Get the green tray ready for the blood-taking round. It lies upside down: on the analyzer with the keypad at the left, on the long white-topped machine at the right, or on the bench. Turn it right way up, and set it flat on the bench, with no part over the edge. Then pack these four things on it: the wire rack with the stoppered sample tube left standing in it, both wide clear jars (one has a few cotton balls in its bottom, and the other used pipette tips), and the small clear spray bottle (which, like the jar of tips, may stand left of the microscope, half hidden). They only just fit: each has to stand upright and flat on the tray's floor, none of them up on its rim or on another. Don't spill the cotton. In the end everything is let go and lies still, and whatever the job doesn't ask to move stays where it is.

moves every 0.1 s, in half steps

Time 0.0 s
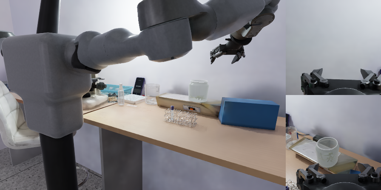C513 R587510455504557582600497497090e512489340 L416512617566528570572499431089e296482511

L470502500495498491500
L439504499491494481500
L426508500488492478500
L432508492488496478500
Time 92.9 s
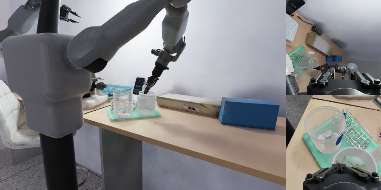C513 R500555488455588513529500596002e526449395 L405448540590541487539409488032e296488513

R490500512490500490498
R490500512491498487498
R493498507495498491498
R496496504
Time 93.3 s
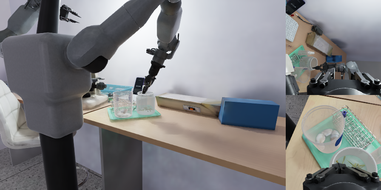C513 R499555489460591508528503596002e523445401 L405448540590541487539409488032e296488513

R498498504
R500496503
R500496503
R500496503
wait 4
R499506501
R497512503
R497510500
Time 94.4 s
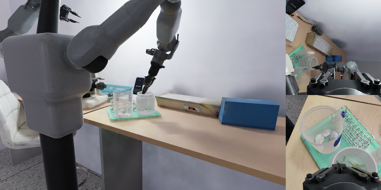C513 R498556490460591509529503596002e523445401 L405448540590541487539409488032e296488513

R499506499499500501534
R500502500500500500534
R501502499500500500527
R501502499500500500509
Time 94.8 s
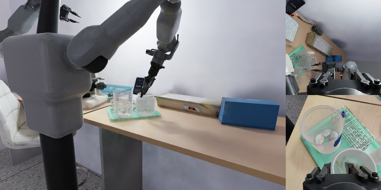C513 R498556490460591509529503596035e523445402 L405448540590541487539409488032e296488513

hold
hold
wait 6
R499494496
R496488493
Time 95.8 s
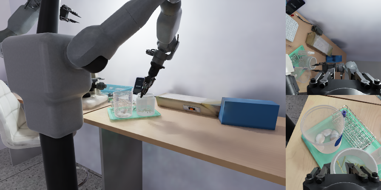C513 R498556490460591509528503596035e523445401 L405448540590541487539409488032e296488513

R499476496
R500470500
R503460503
R503450503
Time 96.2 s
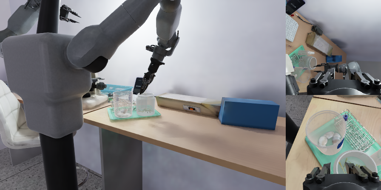C513 R498550488459591508528504596035e522443398 L405448540590541487539409488032e296488513

R505434506
R510424505
R514426506
R517434506
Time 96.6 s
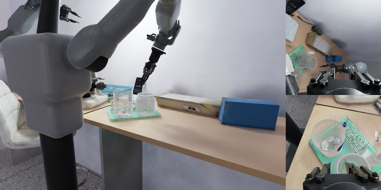C513 R499537488459591508528504596035e519441395 L405448540590541487539409488032e296488513

R513462505
R505484506
hold
hold
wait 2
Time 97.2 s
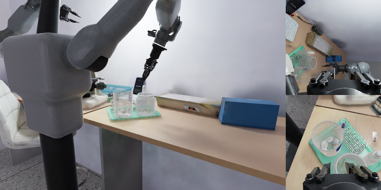C513 R500533489460591509528503596035e518440395 L405448540590541487539409488032e296488513

hold
hold
hold
hold
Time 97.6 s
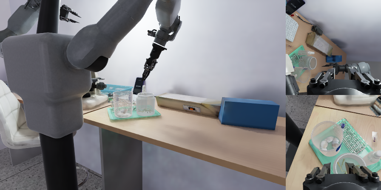C513 R500533489460591509529503596035e518440395 L405448540590541487539409488032e296488513

hold
hold
hold
hold
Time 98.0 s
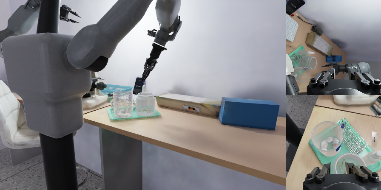C513 R500533489460591509529503596035e518440395 L405448540590541487539409488032e296488513

hold
hold
hold
hold
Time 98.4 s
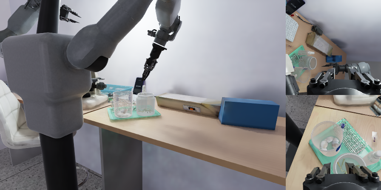C513 R500533489460591509529503596035e518440395 L405448540590541487539409488032e296488513

done
